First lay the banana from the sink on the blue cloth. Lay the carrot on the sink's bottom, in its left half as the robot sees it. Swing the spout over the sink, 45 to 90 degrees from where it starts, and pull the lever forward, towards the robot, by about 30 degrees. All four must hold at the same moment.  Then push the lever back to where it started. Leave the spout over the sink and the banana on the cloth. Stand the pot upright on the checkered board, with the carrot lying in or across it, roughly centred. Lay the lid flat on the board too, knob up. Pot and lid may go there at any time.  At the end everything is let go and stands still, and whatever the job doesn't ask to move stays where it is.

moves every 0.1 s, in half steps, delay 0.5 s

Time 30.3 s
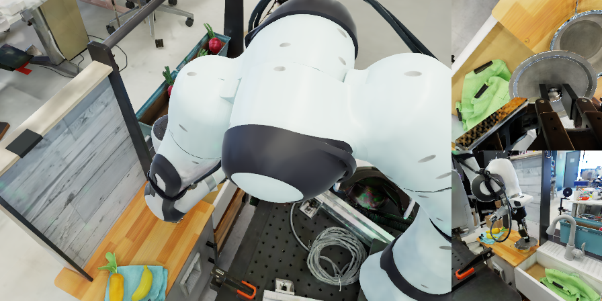C553 R474708382495597524405503468018e523559314

R546486573499494504490
R542486575499494504490
R538488577499494504490
R532488581501494506490
R531490582499494504490
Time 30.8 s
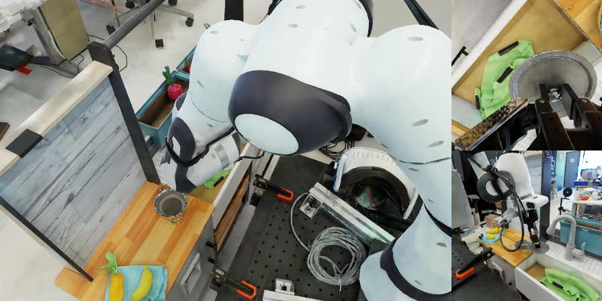C553 R485706397496597524405504468018e527557326

R531492582500494503490
R530494584
R530498584
R529502585
R529506588
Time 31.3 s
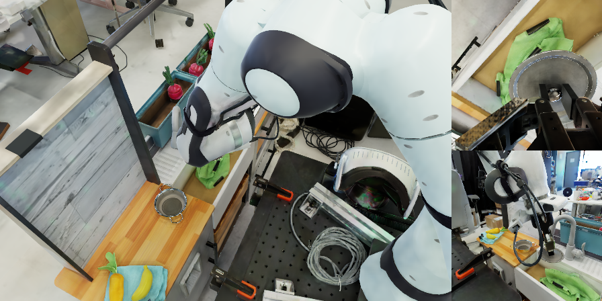C553 R494705412495597524405503468018e533556336

R529510591
R528512592
R526514591
R525514593499496502490
R524514594
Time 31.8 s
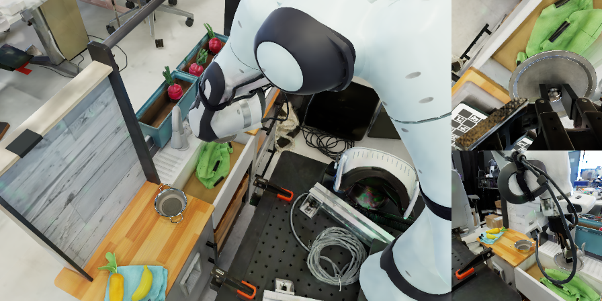C553 R503702427496597524405504468018e538557345

R523514596
R524514597
R524516597499494502490
R524516597499494502490
R523516599500494503490
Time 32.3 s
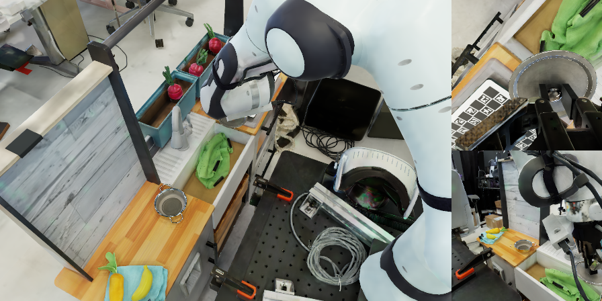C553 R511702443496597523405504468018e544561353

R523516601500494503490
R523516601500494503490
R523516601500494503490
R525516603502496504490
R525518603502496504490
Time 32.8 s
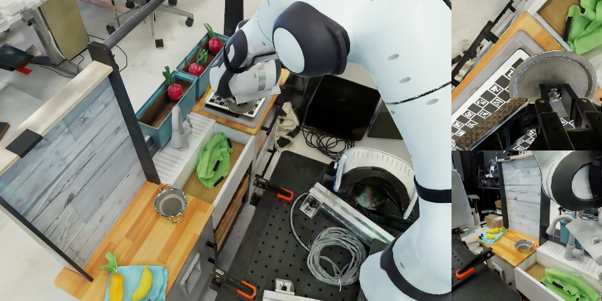C553 R518702459497597522405505468018e548567361

R523518604502494504490
R523520604500494503490
R523520604500494503490
R511520581502494504490
R507532573503494505490
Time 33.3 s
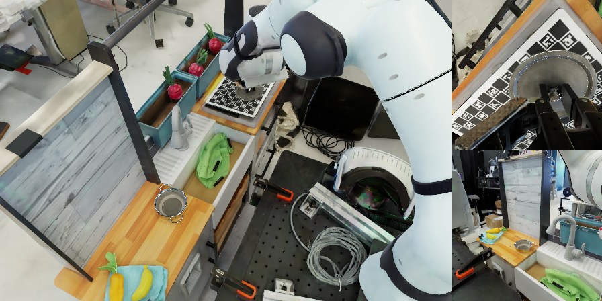C553 R526702475498597522405505468018e553575368

R505542563503494505490
R502546558502494504490
R499550546502494504490
R494548536503494505490
R490544525503496505490
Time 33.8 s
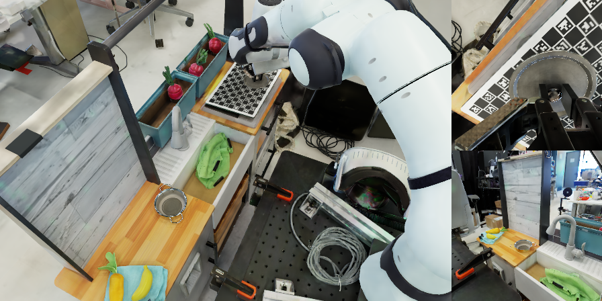C553 R533702490498598521405505468018e559587374

R488538518503496505490
R487532516503496505490
R490524515503498505490
R493522512503498505490
R496522512
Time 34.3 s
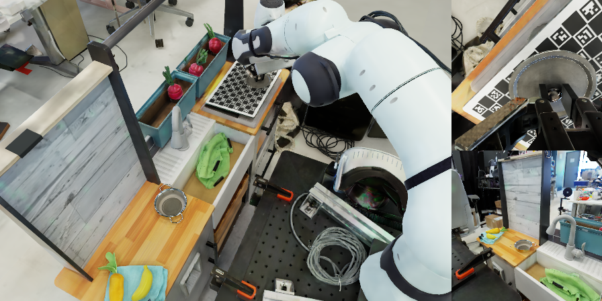C553 R534709495499598521406506467018e562599376

R494522511
R494518511
R494516511
R495512509
R495508509
